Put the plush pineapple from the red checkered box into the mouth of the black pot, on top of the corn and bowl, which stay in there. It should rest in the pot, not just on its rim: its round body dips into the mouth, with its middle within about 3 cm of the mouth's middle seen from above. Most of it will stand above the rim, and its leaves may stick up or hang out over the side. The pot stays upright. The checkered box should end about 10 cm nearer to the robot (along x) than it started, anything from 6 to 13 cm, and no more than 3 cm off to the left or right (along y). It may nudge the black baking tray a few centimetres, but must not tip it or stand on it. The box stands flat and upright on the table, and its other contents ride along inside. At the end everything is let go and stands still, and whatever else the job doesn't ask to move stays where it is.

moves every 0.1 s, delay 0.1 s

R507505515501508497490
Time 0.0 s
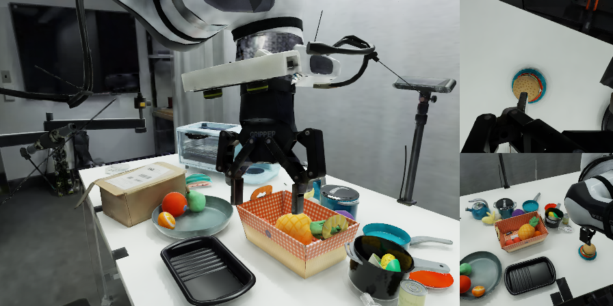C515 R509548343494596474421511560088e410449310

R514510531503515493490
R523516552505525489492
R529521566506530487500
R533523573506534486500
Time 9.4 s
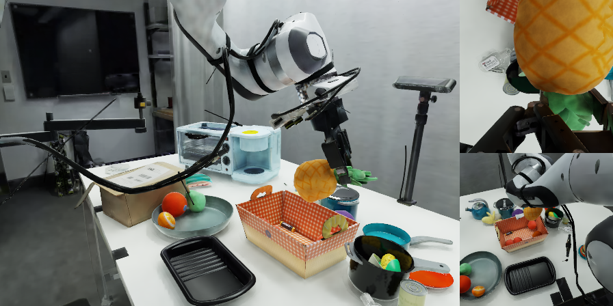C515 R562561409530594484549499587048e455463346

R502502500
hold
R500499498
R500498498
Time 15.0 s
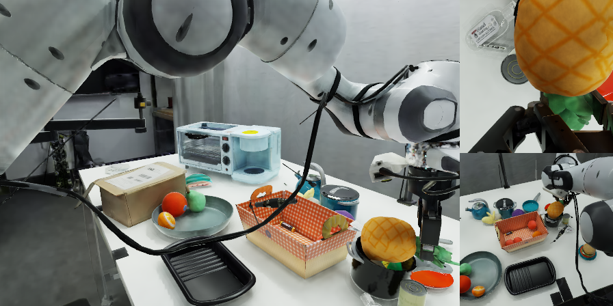C515 R591590383502600496549503587048e483489343

R499499499500500500527
R499498499500500500527
R499498499500500500520
R499482499500500500512
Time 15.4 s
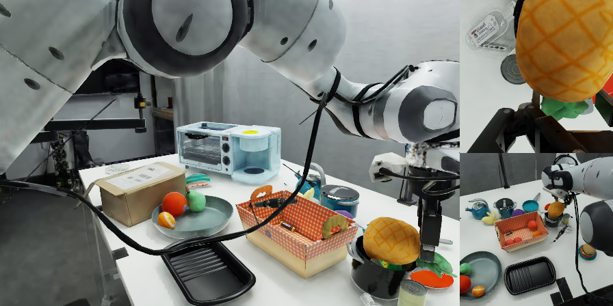C515 R591590383502600496549503587064e483489343

R499466499
R498445499
R494429498
R476428505500503501473
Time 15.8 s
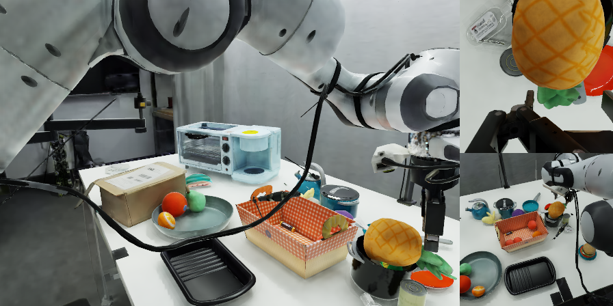C515 R593583383504600496549501587075e481486342

R460435513501506501473
R435460524503510501476
R414482531504513500486
R401498534506516500495
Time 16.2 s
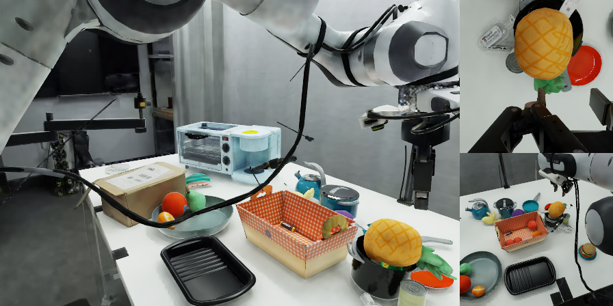C515 R586565389506600498555499584050e474477342

R395505533507517499500
R394506530508518499500
R395505527508518498500
R397507525508519498500
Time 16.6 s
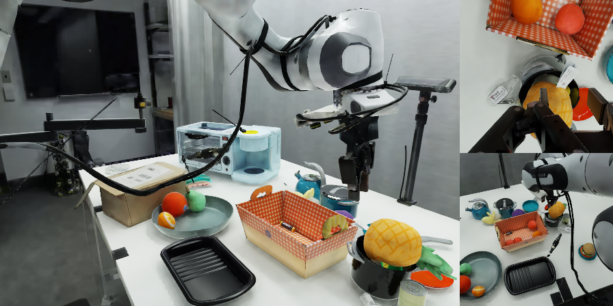C515 R562567403509600502567493574049e459465342

R400510524508519498500
R405518523507517498500
R411525521506514498500
R428525514504511498500
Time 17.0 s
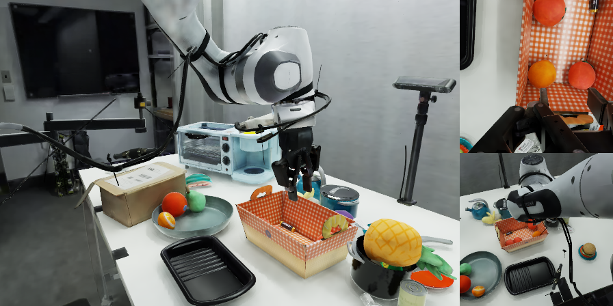C515 R534572416512599507578486561049e446457340

R443522508503509498500
R467511499502506498500
R485502494501504499500
R496495491501503499500
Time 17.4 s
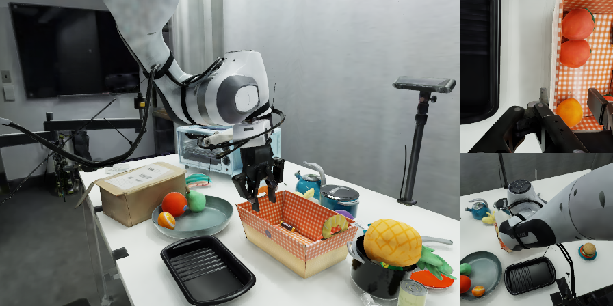C515 R518580422513599509582484555049e441456341

R500492491
R500492491
R500493491
R499495492
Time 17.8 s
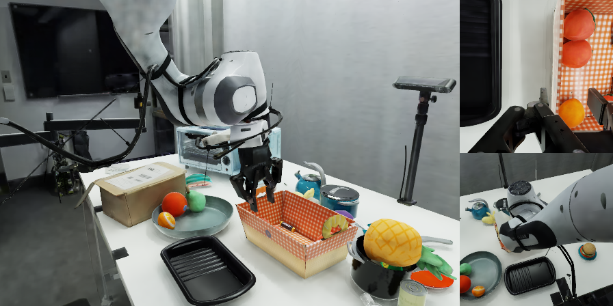C515 R517580421514599509583483554049e441455340

R499496494
R499499497
hold
hold
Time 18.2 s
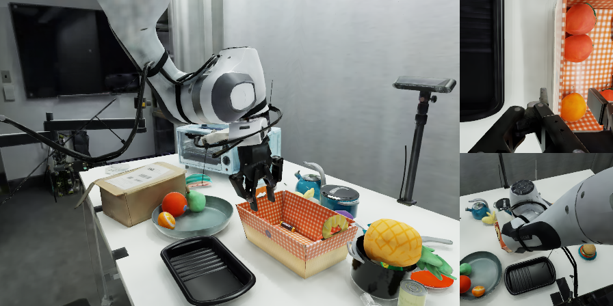C515 R517578419515598509583483553049e439454339

R500501502
R500501502
R500501502
R501501502
R501501502
R501501502
R501501502
R501501502
R501501502
R501501502
R501501502
R501501502
R501501502
R501501502
hold
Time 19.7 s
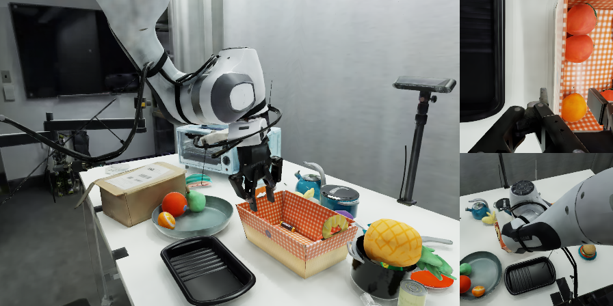C515 R517579419515598509583483553049e439454339

hold
hold
hold
hold
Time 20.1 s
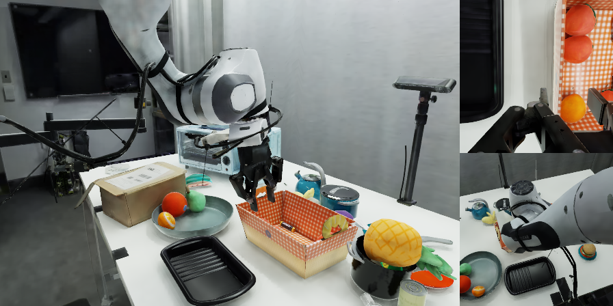C515 R517579420515598509583483553049e440455340

hold
R502514501
R504529502
R506542504
R508550504
R508546504
R508539504
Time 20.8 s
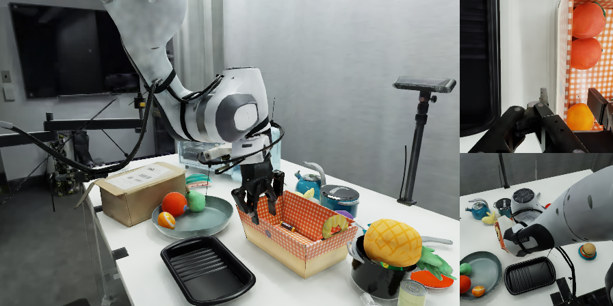C515 R518590420514599510584483552049e445458344

R507523503
R506510503
R504502501
R503497500
